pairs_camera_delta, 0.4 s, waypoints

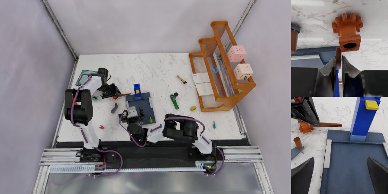R -81 77 959, -18 -83 53, 98 -20 1, 85. L -176 -14 1056, 25 38 89, -17 -89 43, 8. Camera 953, -1 -50 -87

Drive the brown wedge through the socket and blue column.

R: position x=+0 y=+0 z=+0 rotation rx=+0.0 ry=+0.1 rz=-0.1 grip=+1 | L: position x=+17 y=+20 z=+4 rotation rx=-4.3 ry=+1.4 rz=-0.6 grip=-8
